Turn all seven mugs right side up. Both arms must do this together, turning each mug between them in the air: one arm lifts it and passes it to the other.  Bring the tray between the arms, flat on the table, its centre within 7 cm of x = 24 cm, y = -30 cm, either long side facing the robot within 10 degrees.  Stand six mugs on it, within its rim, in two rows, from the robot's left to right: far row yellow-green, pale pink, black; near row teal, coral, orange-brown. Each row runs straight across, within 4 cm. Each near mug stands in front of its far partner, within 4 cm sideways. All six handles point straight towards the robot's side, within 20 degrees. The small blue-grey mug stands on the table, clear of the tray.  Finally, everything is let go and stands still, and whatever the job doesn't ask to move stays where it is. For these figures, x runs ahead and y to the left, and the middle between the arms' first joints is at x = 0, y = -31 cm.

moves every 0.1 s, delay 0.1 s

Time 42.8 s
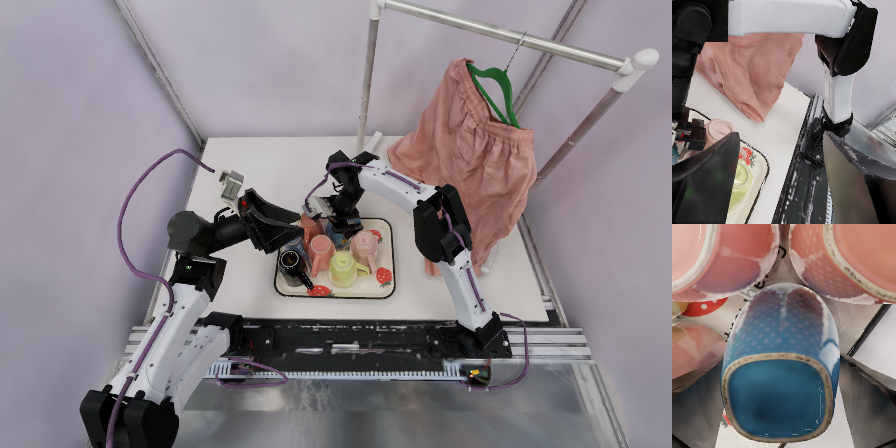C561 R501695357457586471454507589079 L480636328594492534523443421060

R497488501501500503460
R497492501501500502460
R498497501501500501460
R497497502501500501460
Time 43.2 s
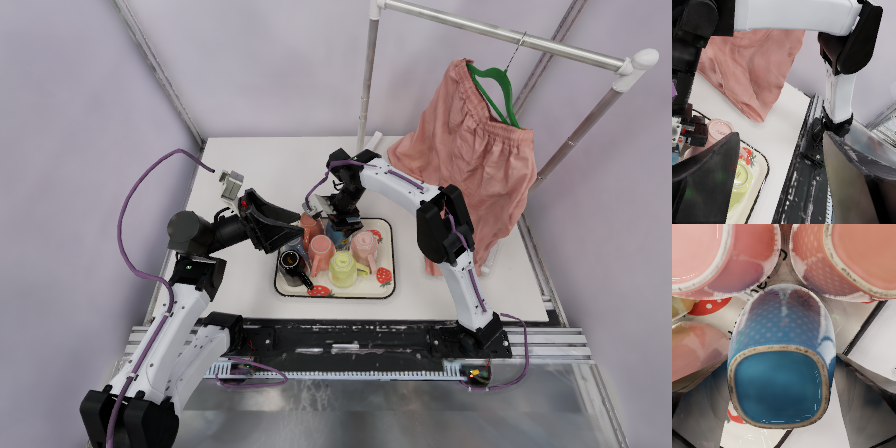C561 R500692357456585471454506589074 L480636328594492534523443421060

R498497502501501501460
R498498502
R498498502
R498498502
R498498502
R498498502
R498498502
R499498501
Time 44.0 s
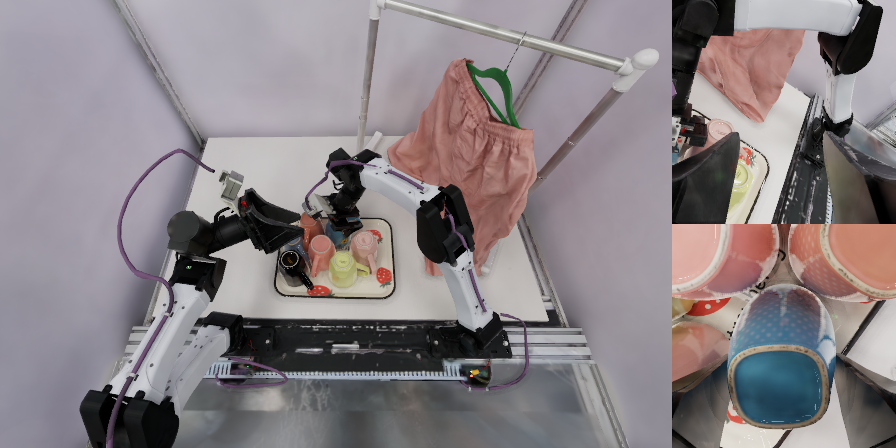C561 R500692357456585472454506589074 L480636328594492534523443421060

R499498501
hold
hold
hold
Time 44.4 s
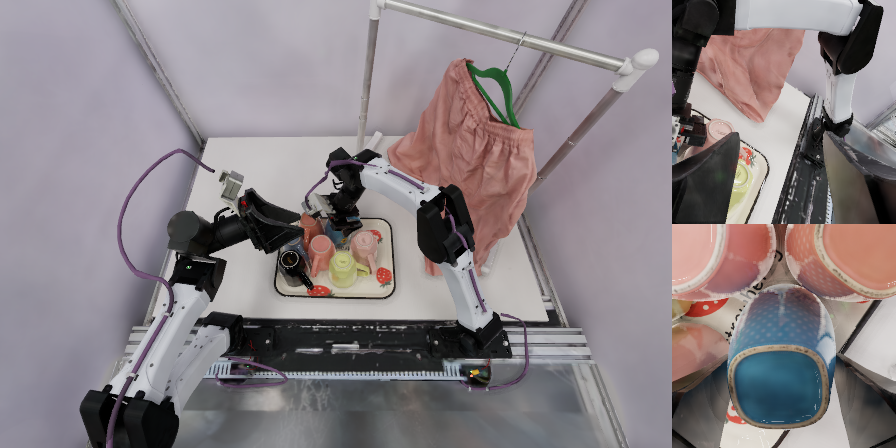C561 R500692357455585472455505589074 L480636328594492534523443421060

hold
R500497500
R500494500
R500490500
R501488499
R501490499
R501494498
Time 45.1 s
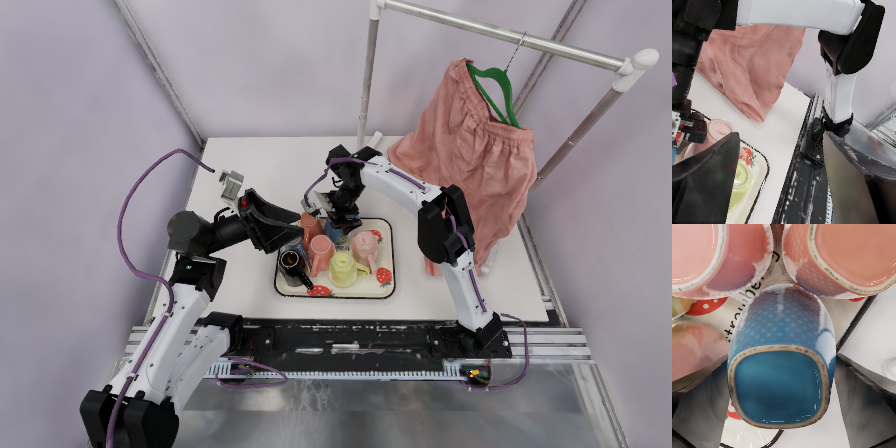C561 R500689358455585473455504589074 L480636328594492534523443421060

R501498498
R501499498
R501499498
R501499498
R501500498
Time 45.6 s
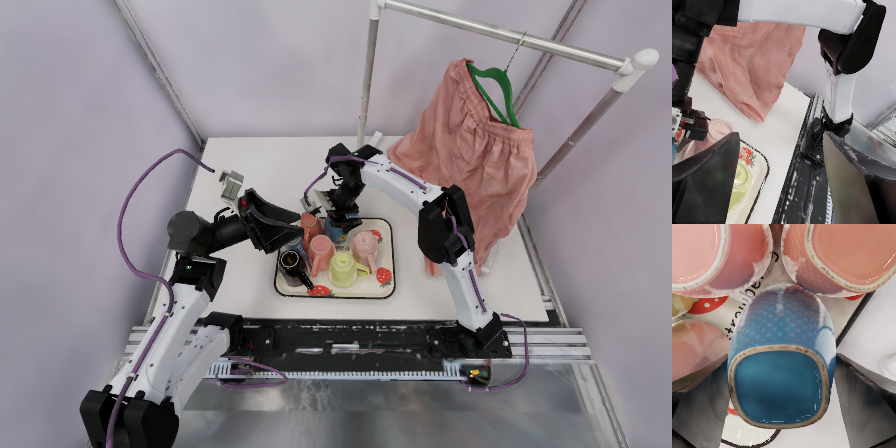C561 R499688358455585473455504589074 L480636328594492534523443421060

R501501498
R501501498
R501501498
hold
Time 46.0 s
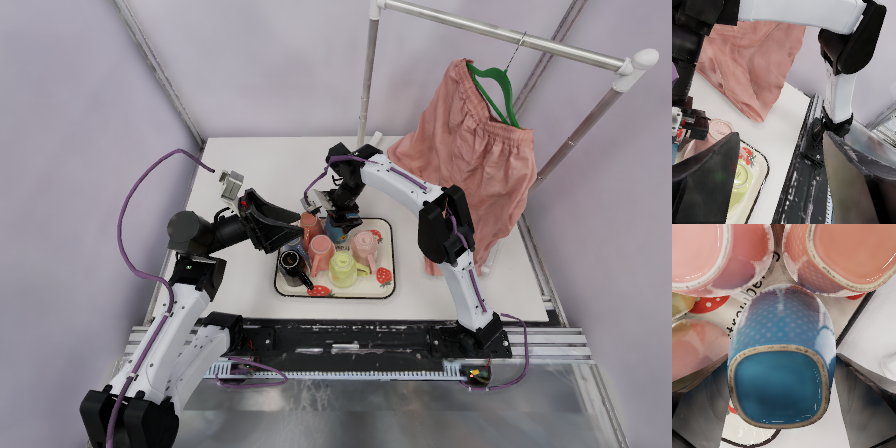C561 R500688358455585473455504589074 L480636328594492534523443421060

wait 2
R500495499
R500490499
R500472500
R500458500
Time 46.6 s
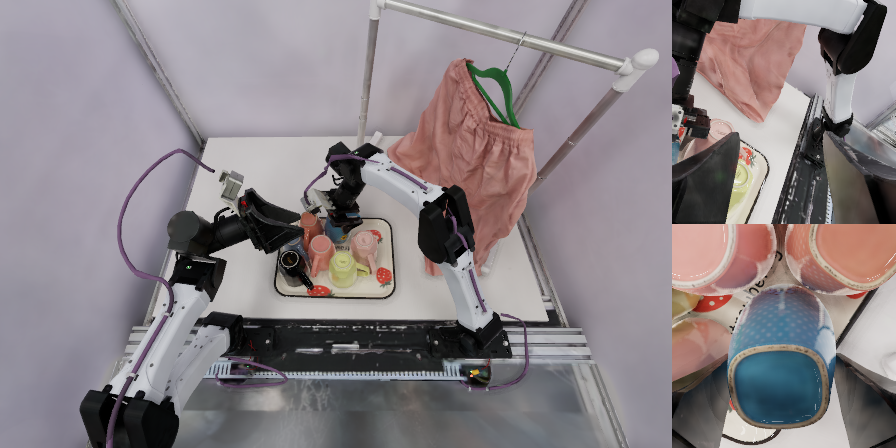C561 R500686357455585473455504589074 L480636328594492534523443421060

R502449497501499503490
R507453491501499503490
R515459483501501507490
R519452480505502512490
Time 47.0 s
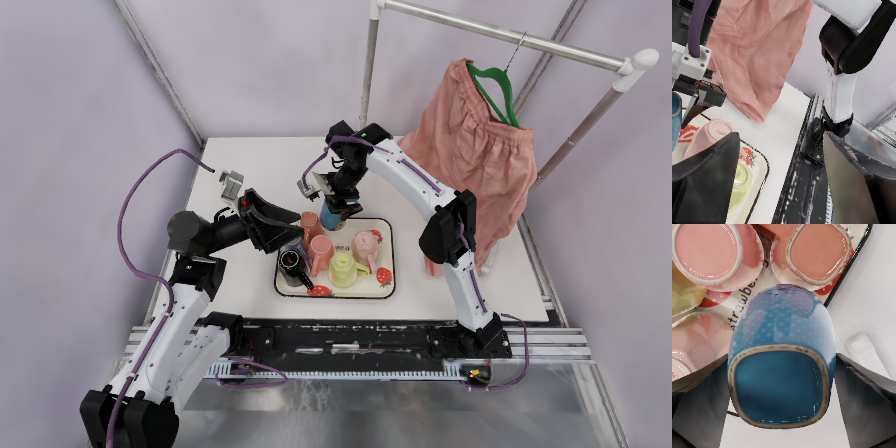C561 R499670358450584477454497589074 L480636328594492534523443421060

R515451482503505518490
R509454491500508521490
R500473501492511520490
R495497505483512516490
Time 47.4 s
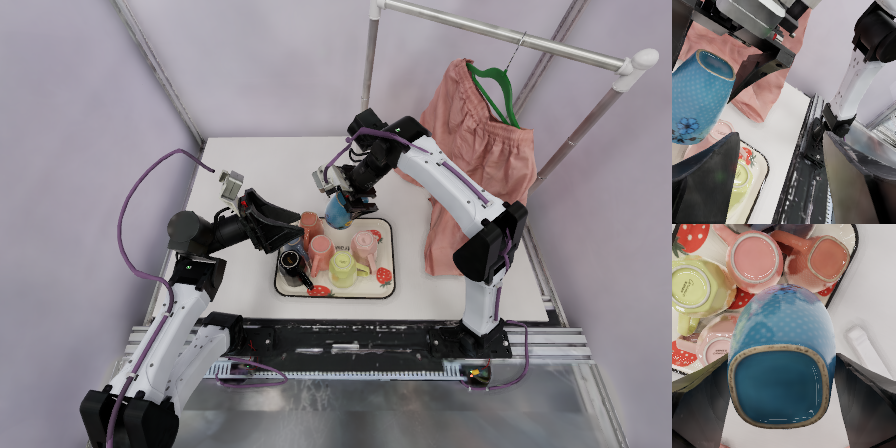C561 R505651349437575482459487590074 L480636328594492534523443421060

R493510504477512514490
R492509501475512514490
R492504500476513515490
R493497499477513516490
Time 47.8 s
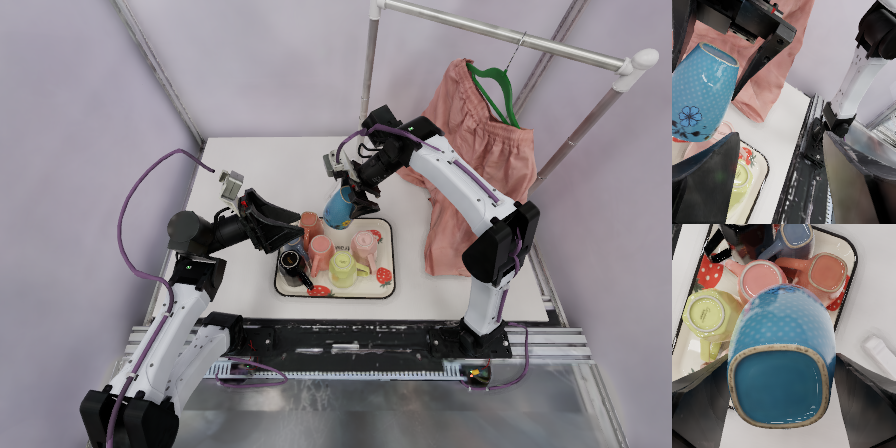C561 R506651349426563477471501596074 L480636328594492534523443421060

R493492499478513517490
R493487499478512519490
R493488500478512519490
R494490500477512519490
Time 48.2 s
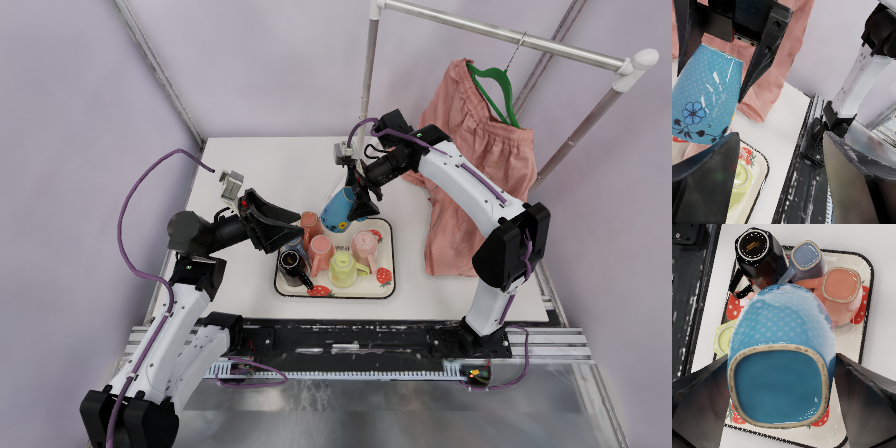C561 R506650346416549476483519597074 L480636328594492534523443421060

R494490501477512518490
R494489501478512519490
R494486503480511519490
R494486503481510518490
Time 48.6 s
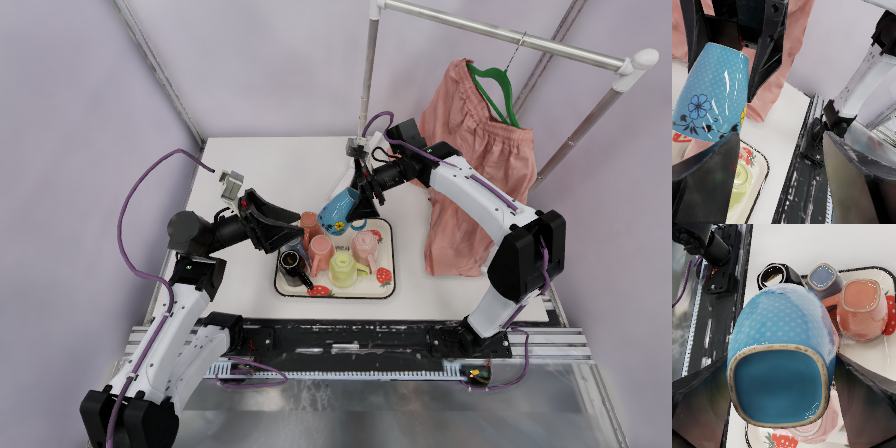C561 R505648344408532479493540592074 L480636328594492534523443421060

R494484505483510518490
R495485506484510517490
R497486506484510516490
R498485507484510516490
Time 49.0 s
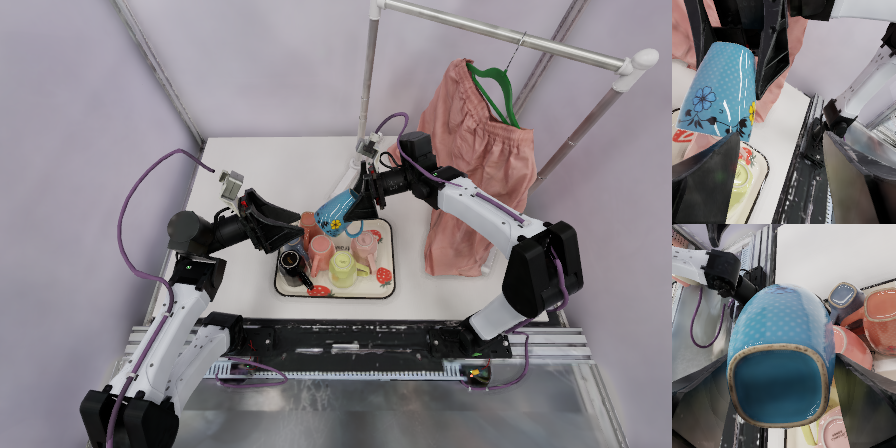C561 R505646342402516485497557582074 L480636328594492534523443421060

R499484507484512517490
R499484506483513517490
R500483506483514517490
R500480508483517517490
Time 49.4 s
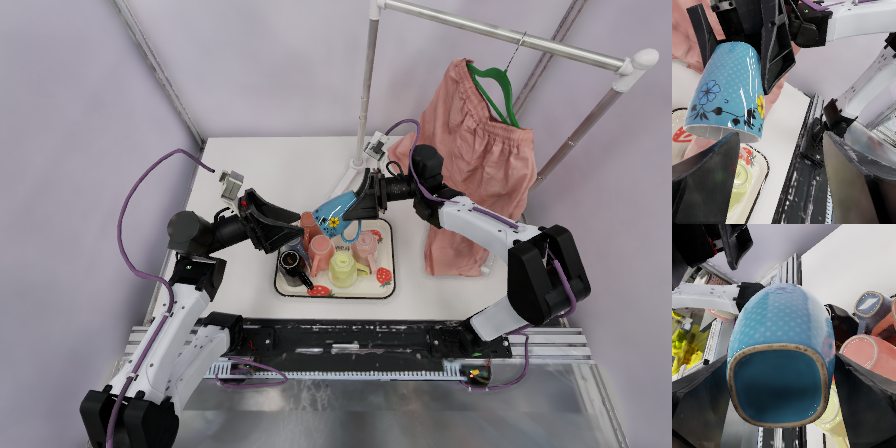C561 R505644340400502491495572569074 L480636328594492534523443421060

R500480509483519518490
R500480508482519518490
R500480510482520519490
R500480509482521519490
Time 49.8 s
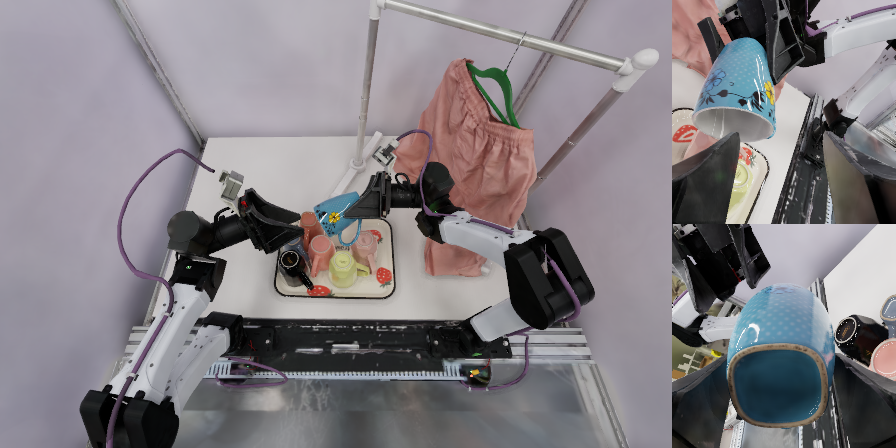C561 R505641338400491502494584554074 L480636328594492534523443421060

R501482510484520517490
R502483512487518516490
R503485515493516513490
R503490516497513510490
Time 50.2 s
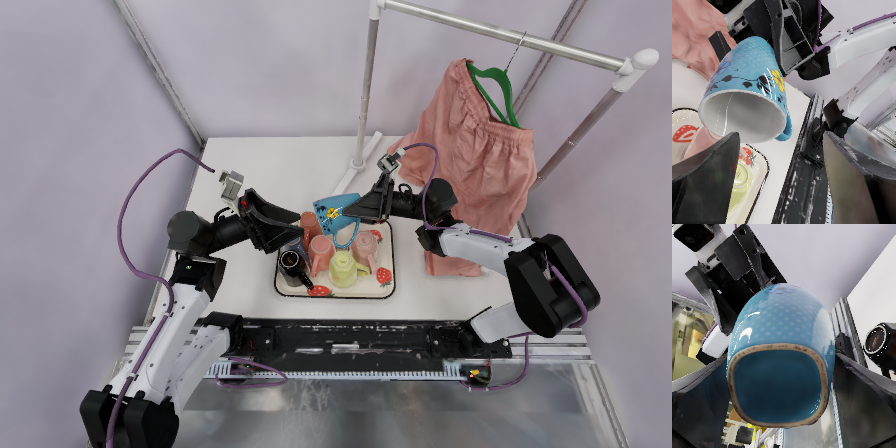C561 R504638337402484514490591539074 L480636328594492534523443421060

R503494515499511508490
R503495513500510506490
R502496512501510506490
R502497512501510505490
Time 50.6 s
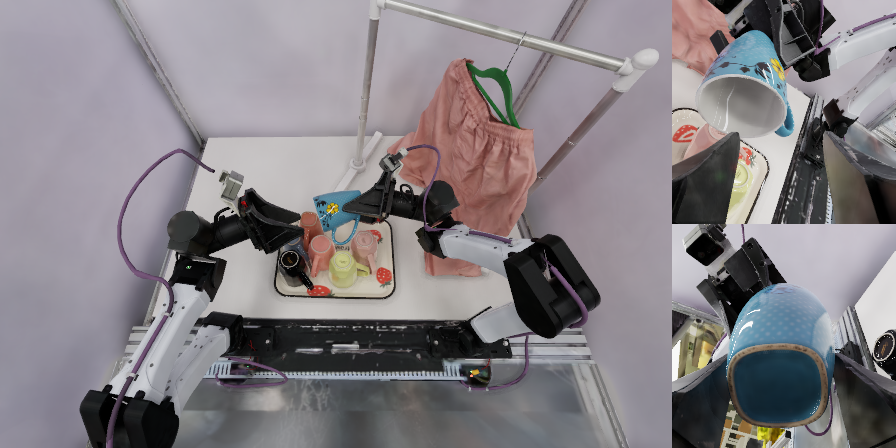C561 R505637338403481517489592537074 L480636328594492534523443421060

R502497511502509505490
R502495510503507505490
R501494508503505504490
R501496505502503503490
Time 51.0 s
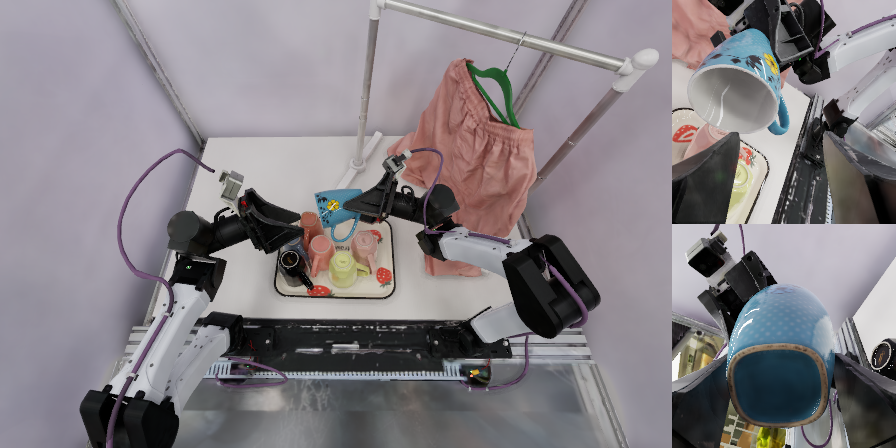C561 R505637339405479523488592537074 L480636328594492534523443421060

R500500504
R499503502
R499505501
R499503500
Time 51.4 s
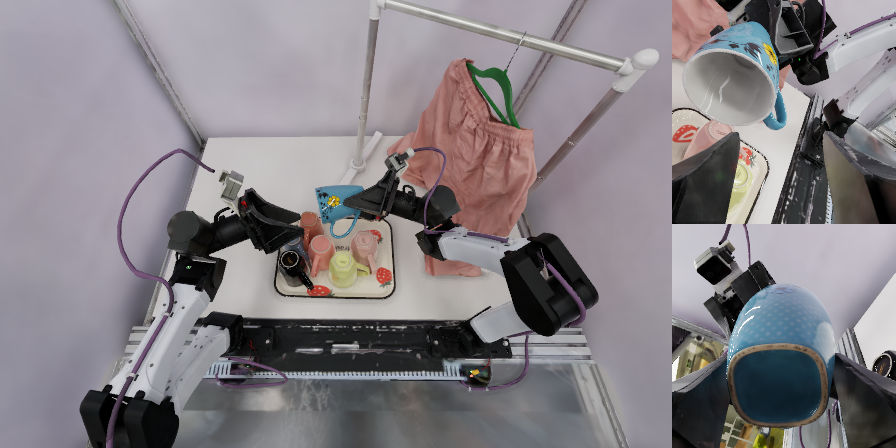C561 R505636340406476525487591539074 L480636328594492534523443421060

hold
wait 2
L500501502501501498500
L499502505502502495500
L499503507503504492500
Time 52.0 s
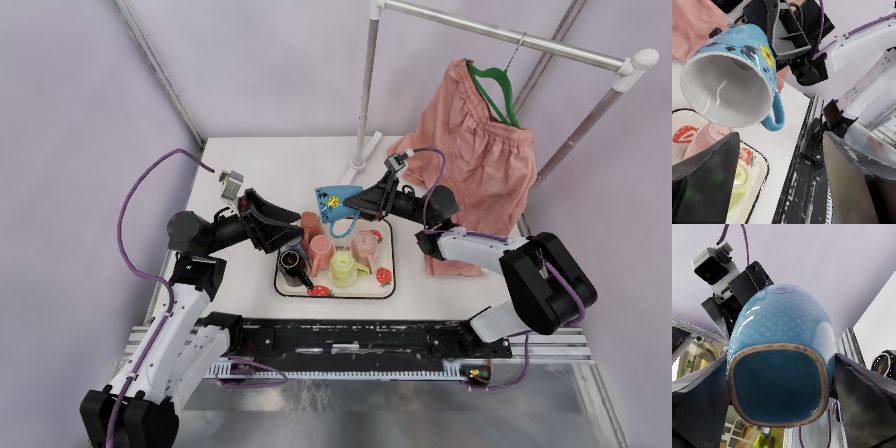C561 R505636340406476525487591539074 L481635328594491533522444420060

L499507509502504491500
L510506509501504492500
L518499508503503492500
L517496504504501494500
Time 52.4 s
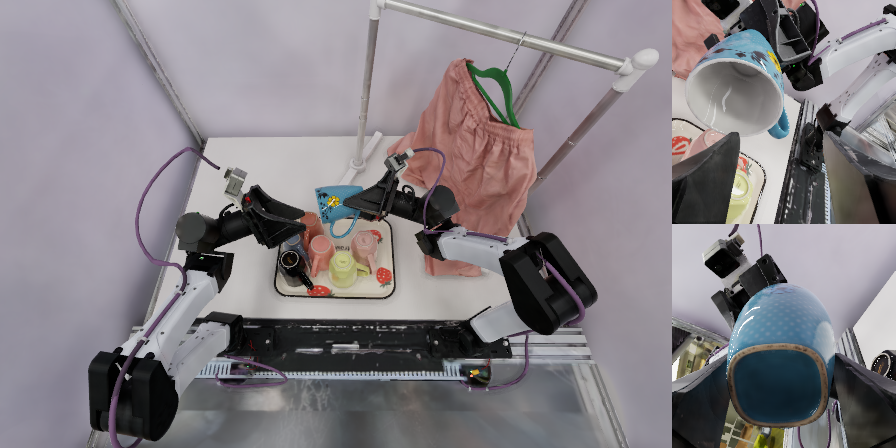C561 R505636340406476525487591539074 L483637331595485528514442420060

L518495505503499495500
L514493508503496496500
L514495509502495497500
L512495512502495498500
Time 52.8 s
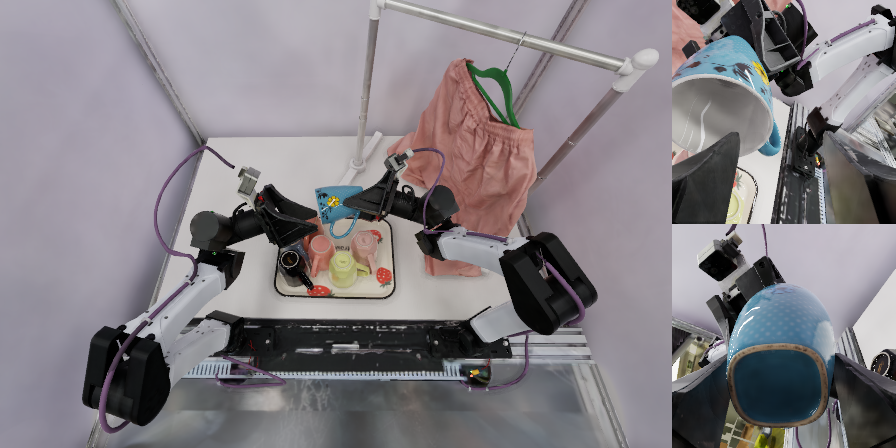C561 R505636340406477525488592538074 L489637330596482523508442419060

L509496513502494499500
L506497512502494500500
L506499511501495500500
L507501511500495500500
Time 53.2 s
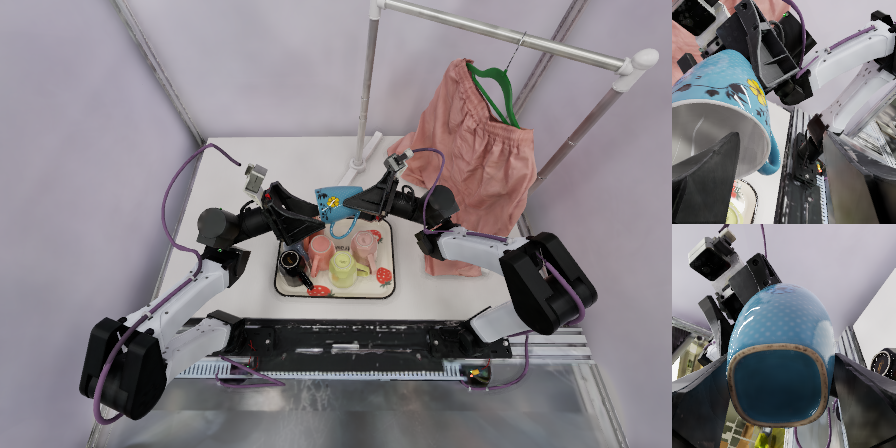C561 R505637340406477525488592538074 L493635331595480523508443418060

L508501510500495500500
L508501510500495500500
L504501510500495500500
L502501510500495500500
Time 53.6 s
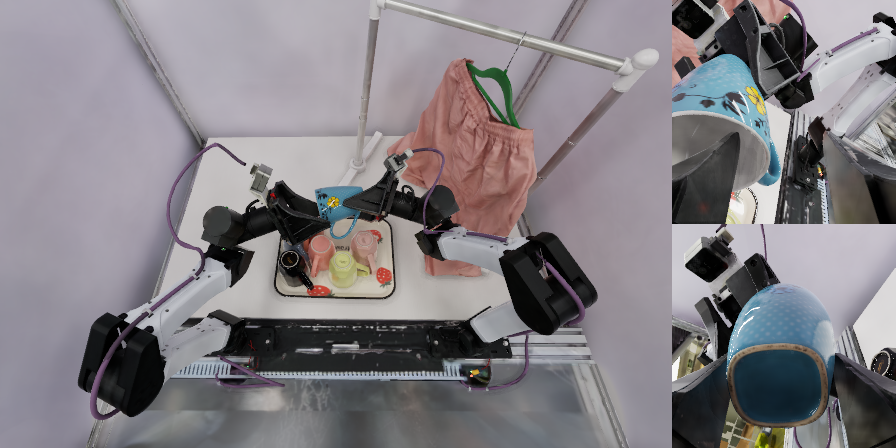C561 R505637340406477525488592538074 L495635332595480524508443418060

L500502509500496501500
L500501508500496501500
L500501507500497501460
L499501507500497500460
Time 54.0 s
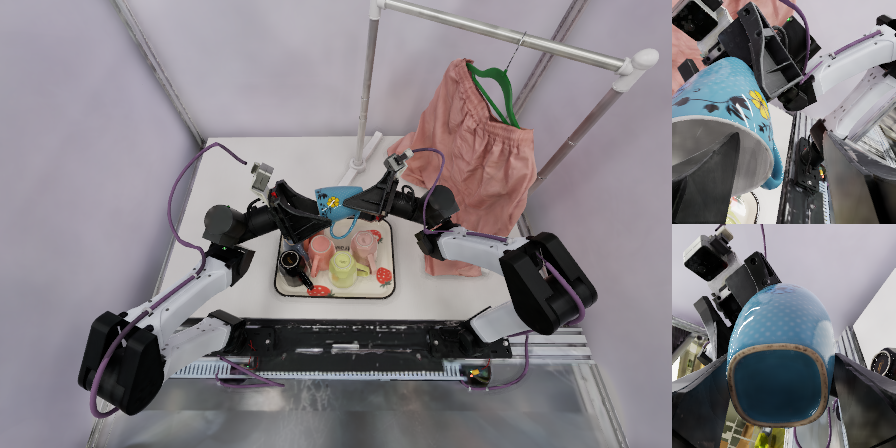C561 R505637340406477525488592538074 L496635333595480525510443418055

L499502505500497500460
L499501504500498500478
L499501502500499500483
L500499499501500500493
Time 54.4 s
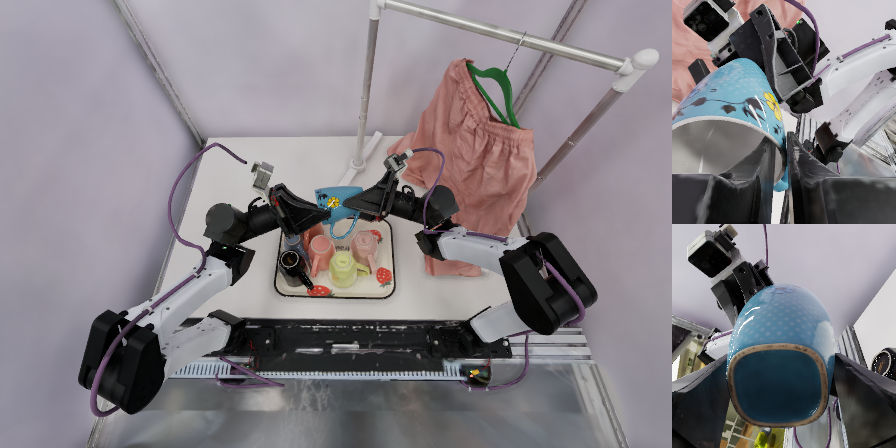C561 R505636340406477524487591539074 L496636334594481528512442419008

L500499499501500500493
L500499499502500500493
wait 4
R500500501500501500514
R500500501500501500506
R500500501500501500506
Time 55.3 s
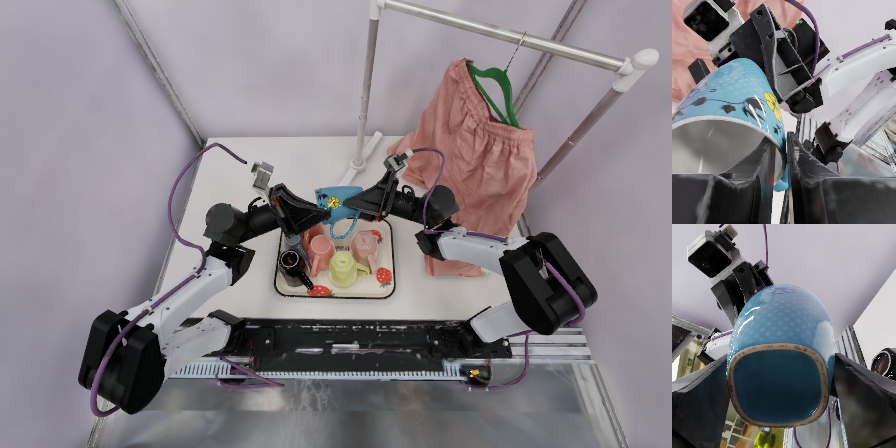C561 R505636340406476525487591539077 L496636334594481528512443419007

L499498499500500499494
L499498499499501499494
L499498499499501499494
R511500502 L499498499
R521499504 L499498499
R534497506 L500498499
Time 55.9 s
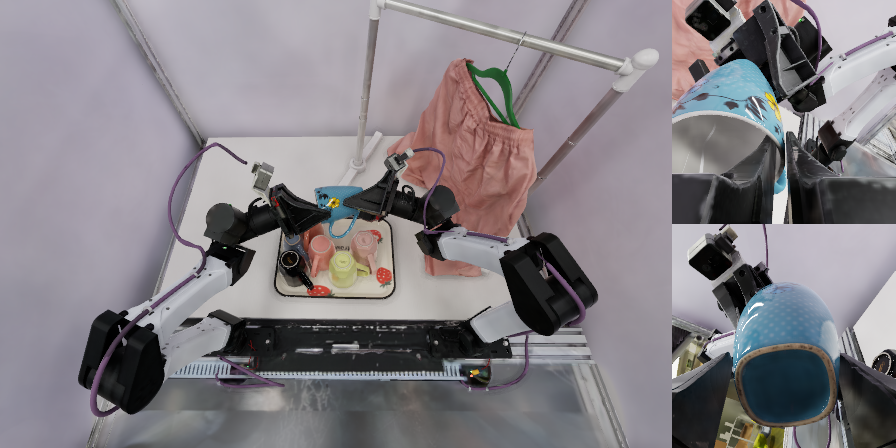C561 R505636340406476525487591539080 L496636334594481527513444418007

R545497506
R545500503499497499500
R525507496499495495500 L495500500498498501494
R505514490500494491500 L490502500497496504494
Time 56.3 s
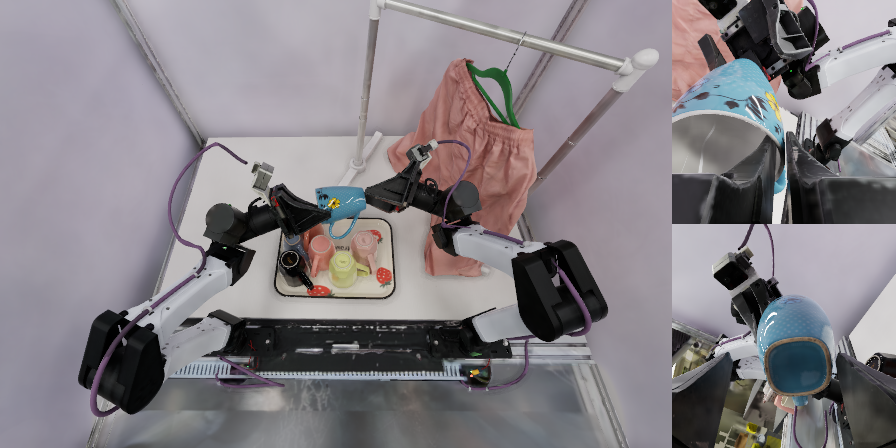C561 R518632345408474529488590542080 L496636334594481527512443418007

R487520486501494485500 L482505498494492508494
R479524486503496480500 L474507497492489511494
R474527489504498476500 L469510498490486514494
R472529493506499473500 L468513501488485516494
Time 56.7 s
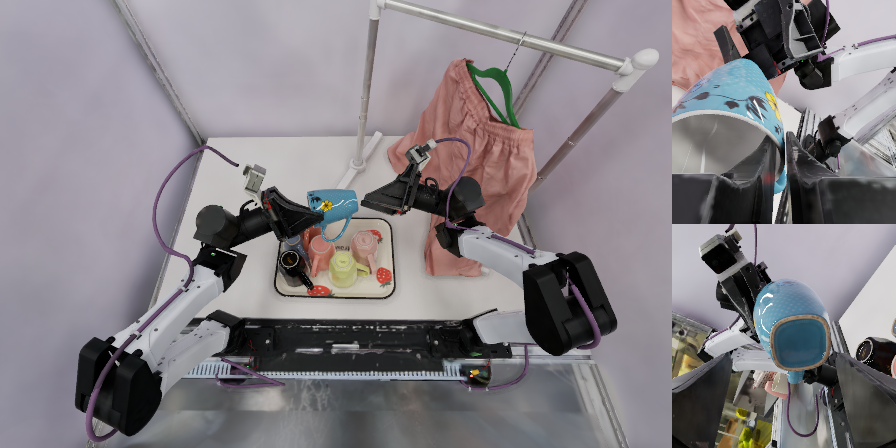C561 R515633340404483524495589545080 L490636332593487533519440422007

R471535496506501471500 L467517502485485518494
R471540498505503469500 L465520502484484519495
R472544497505503467500 L462523500482483520494
R474543496506504466500 L461524497482483521495
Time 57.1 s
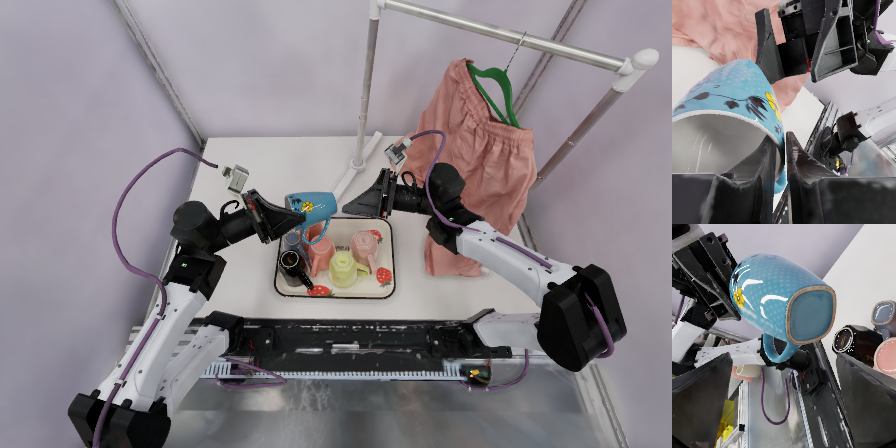C561 R504636336402502521514584553080 L480637332588503547538436433007

R475542497507504466500 L460524494482484521495
R476545498507504466500 L460524492482485522495
R477548499506504465500 L460523489483486521495
R478547499506504465500 L460524488482486521495
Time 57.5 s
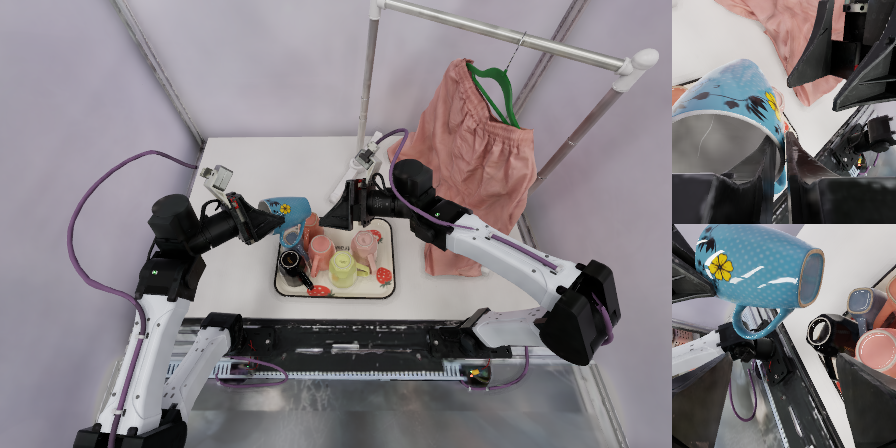C561 R493641332406525524535571561080 L467640332575525562561437452007

R479543498507503466500 L460524487482486521495
R479540498508503466500 L460524487481486520495
R480539498508503466500 L460522486482487520495
R481539498509503466500 L460520486482487520495
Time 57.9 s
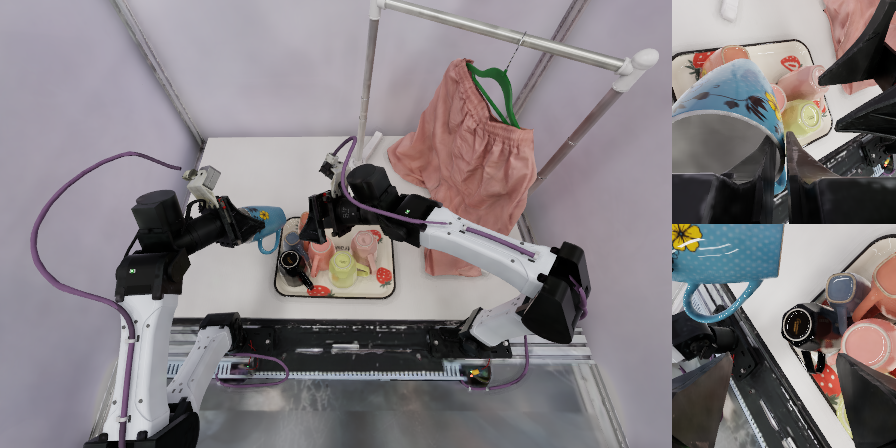C561 R482648329417548528553553566080 L455644330557546568578443473007

R483539498509503466500 L460519485482487520495
R484539497509503466500 L460517485483487520495
R485537497509503467500 L459516485483487519495
R487536497508503467500 L459516485483487519495
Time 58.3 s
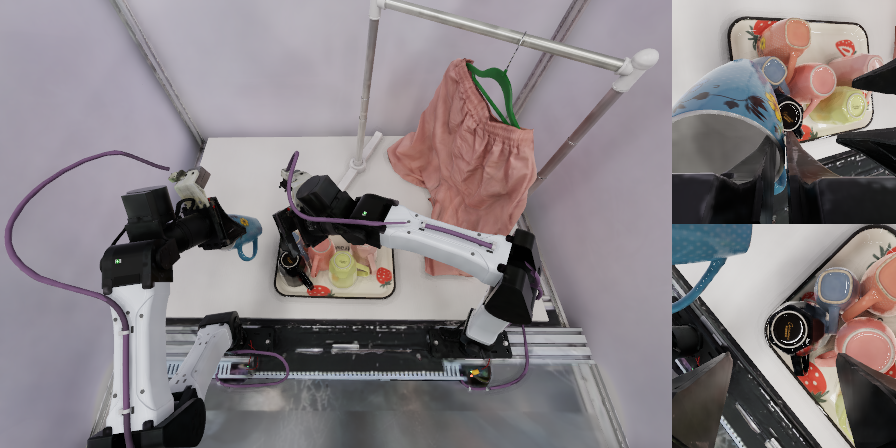C561 R471654326432565534564530570080 L443648328536565567589455495006

R498530500506503474500 L471511486487491514495
R505533502504503478500 L473510486488492513495
R511535503503503482500 L475508487489493512495
R506533504503502485500 L475506488489493512495
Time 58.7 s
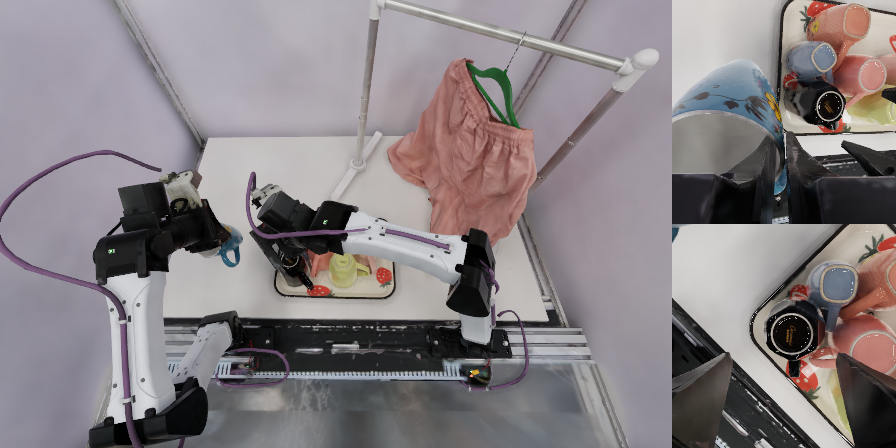C561 R465660323447575539569512571080 L433651326519576562594468511006

R502528504502501488500 L481505490491495510495
R501526501501500491500 L486504490492497508495
R502523501500500493500 L489503490494498506495
R503521502500500495500 L492501491495499505495
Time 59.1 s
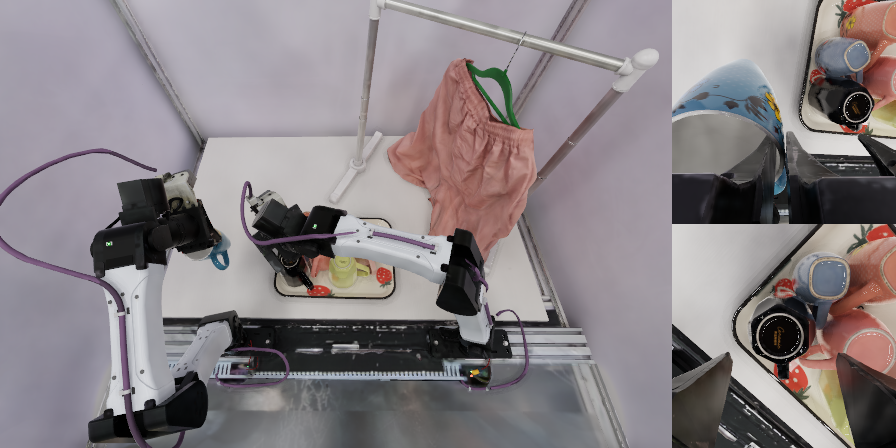C561 R465665324453578542571505570080 L428652325508581558595476520006

R503524502499500495500 L493501492495500504495
R503527501499500495500 L493501492495500504495
R503528501499500495500 L493501492495500504495
R502529501499500495500 L493501492496500504495
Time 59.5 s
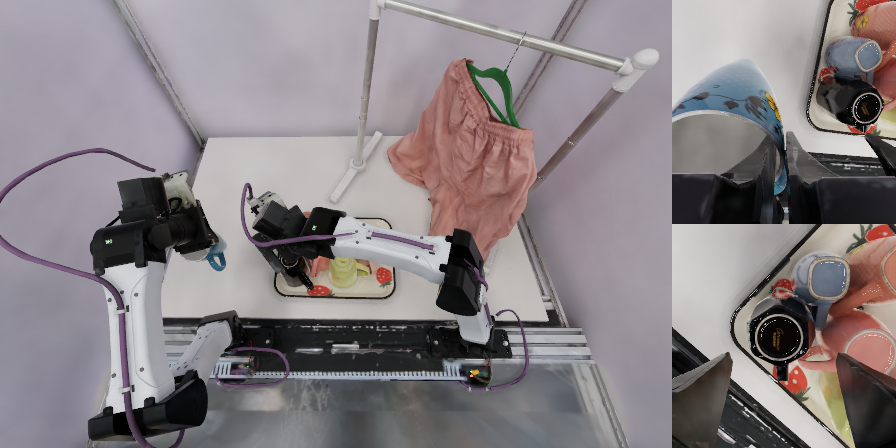C561 R465667324454578543571504570080 L426653324505583556595479522006

R502525501499500495500 L495500491496500503495
R502522501499500496500 L496499492497501503495
R502521501499500495500 L498499492497501502495
R503521501499500495500 L498499492497501502495
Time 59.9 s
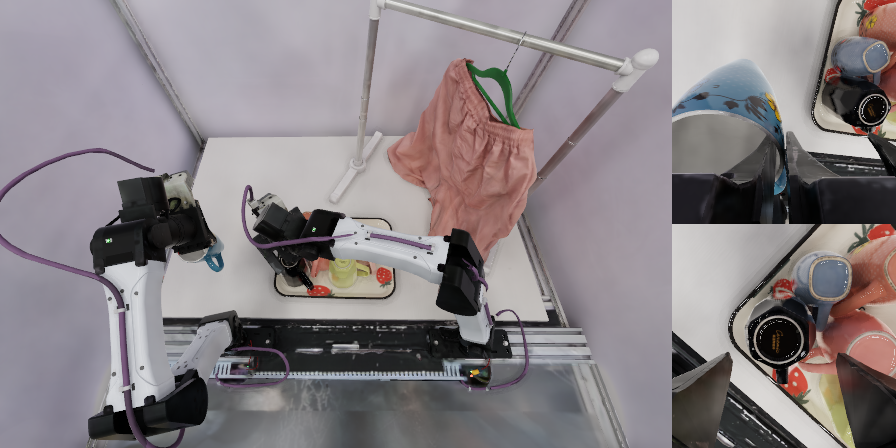C561 R465668324454578543571504570080 L425653324503583555595481524006

R503520501499500495500 L499499492497502502495
R503520500499500495500 L499499493497502501495
R503519500499500495500 L499501495
R503515500499499496500 L500501497
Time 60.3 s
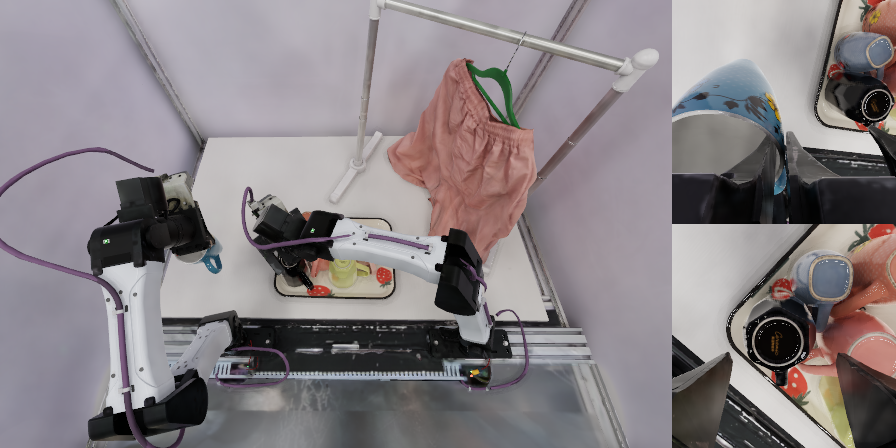C561 R465671324455579543572503570080 L424652323502584554596483523006

R502507500
hold
R500497501
R500496501 L501499501
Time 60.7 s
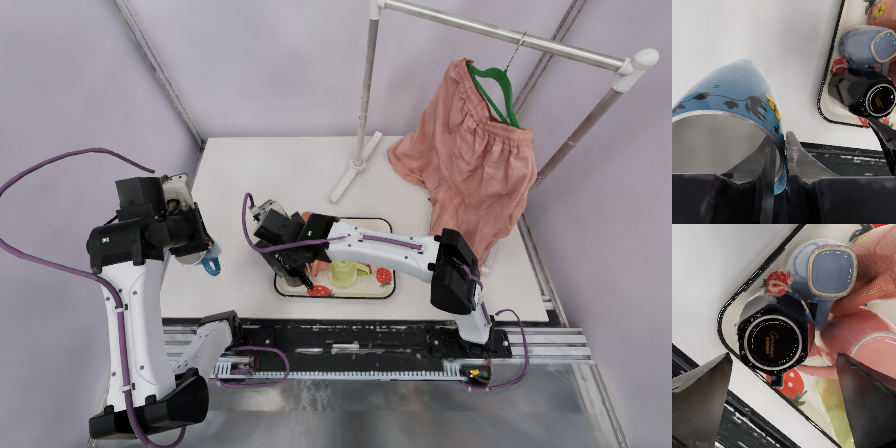C561 R466674324458580542571501570080 L424653322502585552596484523006

R500497500 L501499501
R500497500 L501499501
R500497500 L501500501
R500497500
R500497499
R500497499
R500497499
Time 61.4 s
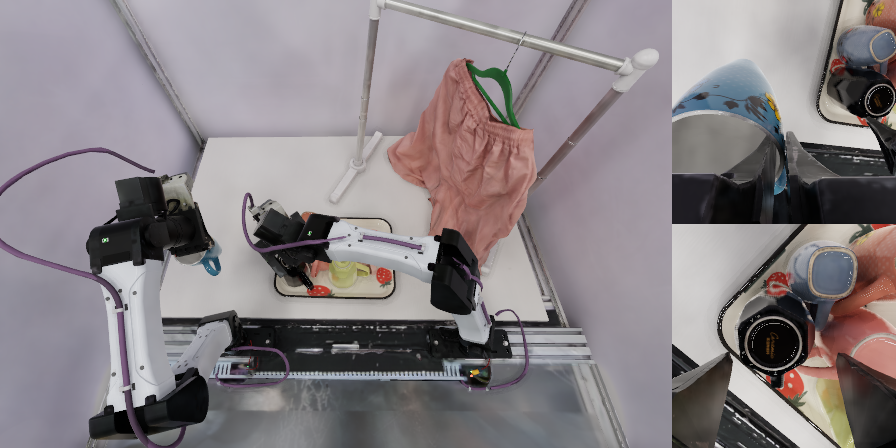C561 R465674324457580542571501570080 L424652322502585552596483523006

R500497499
R500497499
R500497499
R500497499
R500498499
R500498499
R496501498
R493505496
R493513497
R493522498
R495530498
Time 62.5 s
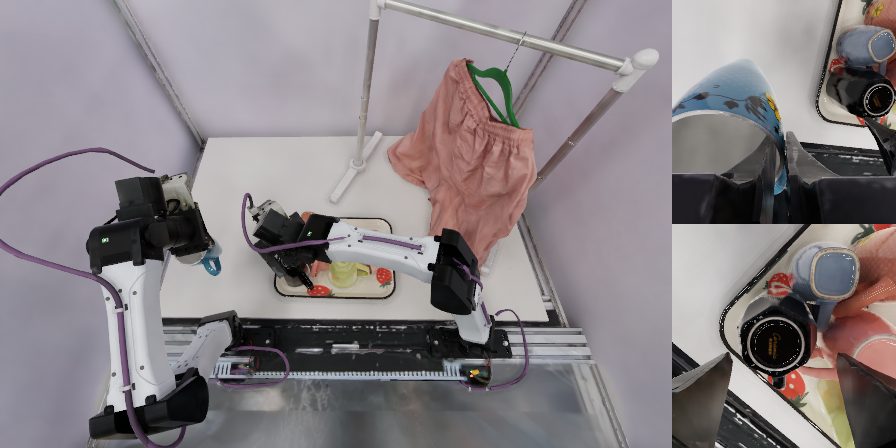C561 R465675324457580542571501571080 L424652322503585552596483523006

R496534499
R495525500
R493522501
R493521501
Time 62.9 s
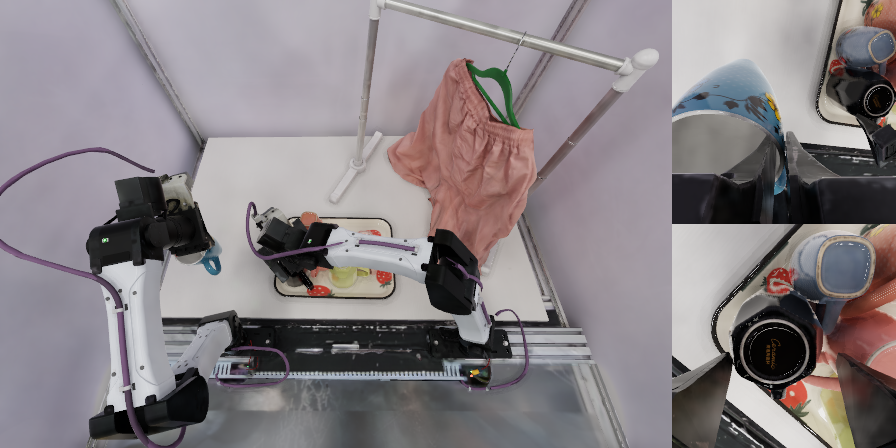C561 R465681323457580541571501571080 L424652322503585553596483523006

R495521500
R496521499
R496519500
R497517499
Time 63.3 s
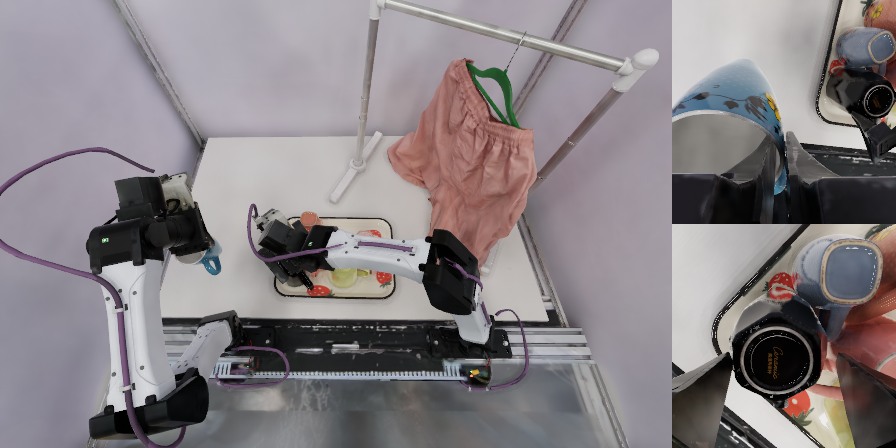C561 R465683324456579542571502571080 L424652322503585553596483523006

R498517499
R498517499
R499516499
R499516499
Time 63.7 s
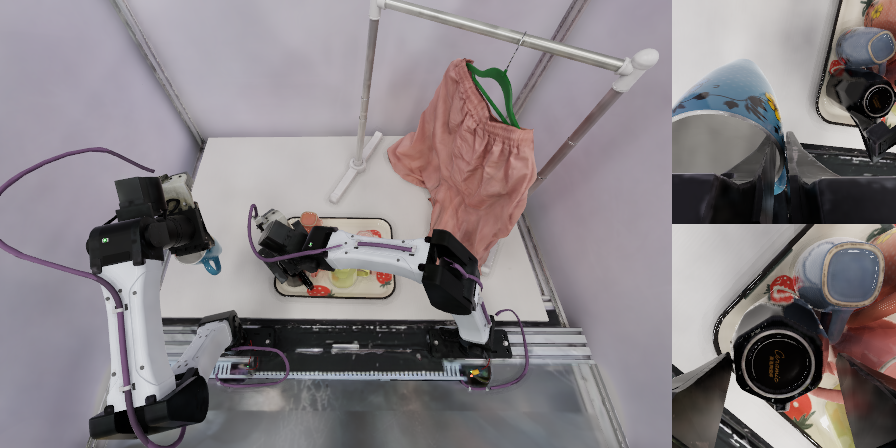C561 R464684324455579542571502571080 L424652322503585553596483523006

R499515499
R500512498
R500507499
R501501500500501500460
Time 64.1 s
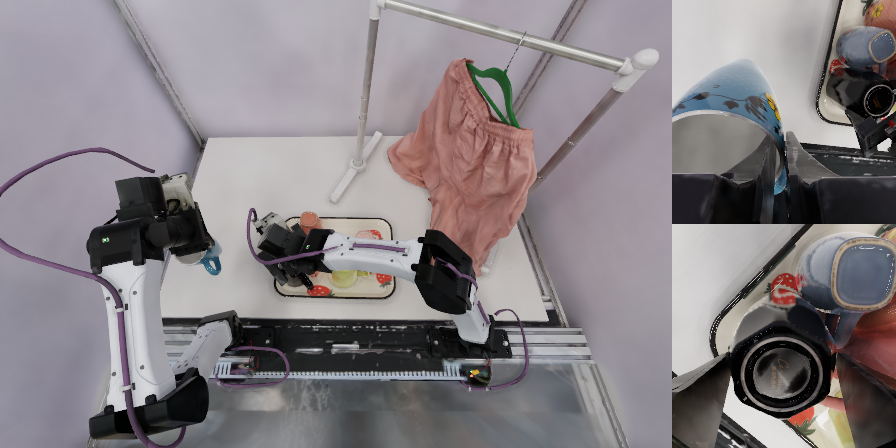C561 R464687323456580541570502571080 L424653322503585553596483523006

R501501501500501500460
R501500501500501500460
R501500501500501500460
R501500501500501500460
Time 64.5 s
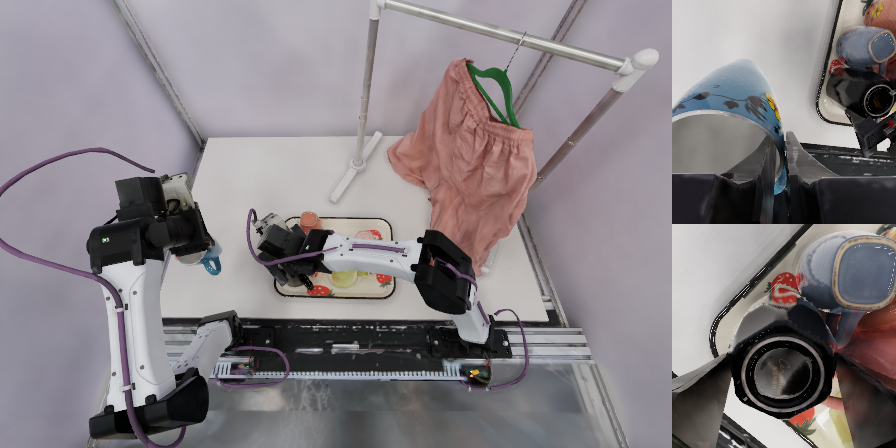C561 R464688323457580541570501571079 L424653322503585553596483523006

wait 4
R501498501
R501495501
R501490500
R501486500
R500487500
R501487501
R500487501
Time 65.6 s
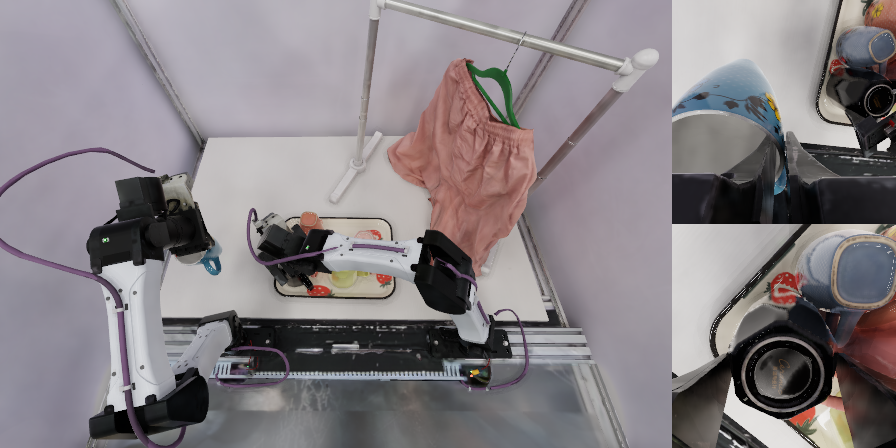C561 R464688323457580542571502570079 L424653322503585553596483523006

R500487501
R500487500
R500487500
R499487501
R497488502
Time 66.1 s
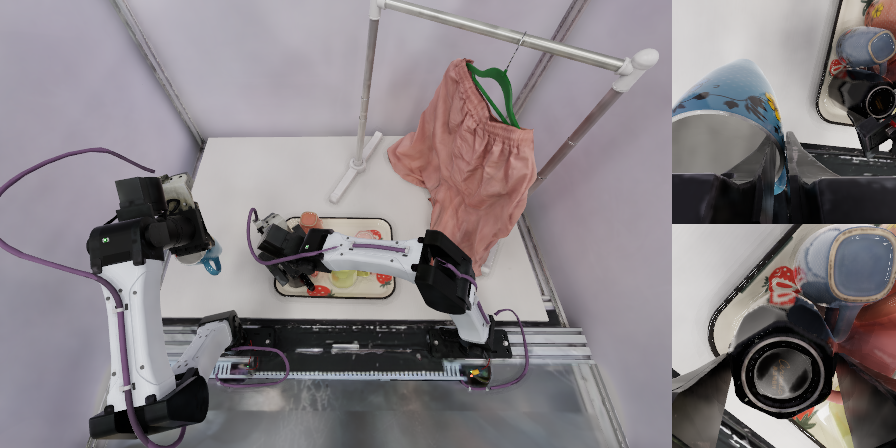C561 R465687323459581541572501570079 L424653322503585553596483523006

R495489503502499503490
R494490503503499503490
R494491503502500503490
R494492503502500503490
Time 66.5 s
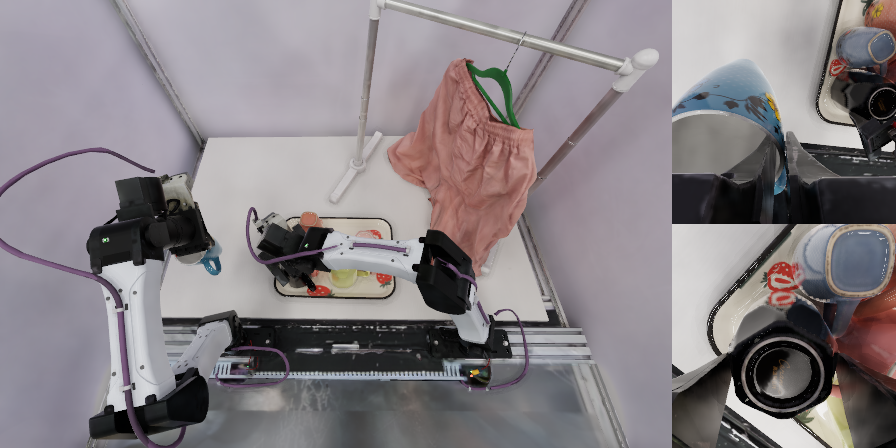C561 R465686322460582540572501570079 L424653322503585553596483523006

R495493503502500503490
R497496502
R498497502
R498497502
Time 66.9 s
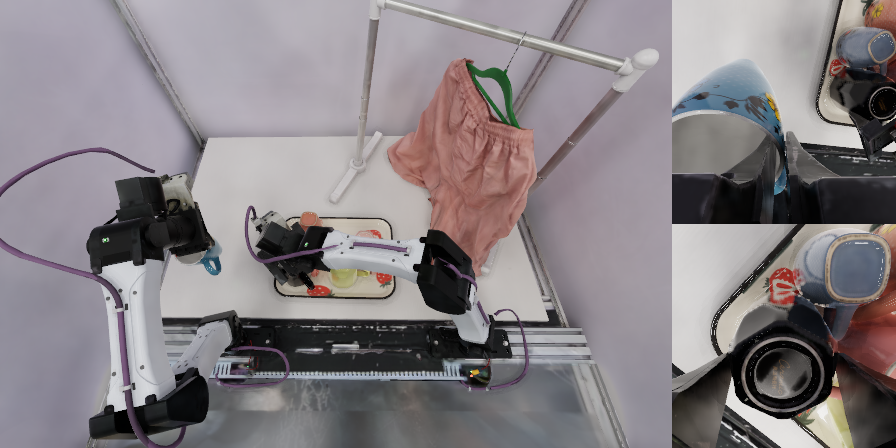C561 R464685323458581541571501570079 L424653322503585553596483523006

R498498501
R499498501
R499498501
hold
R499498500
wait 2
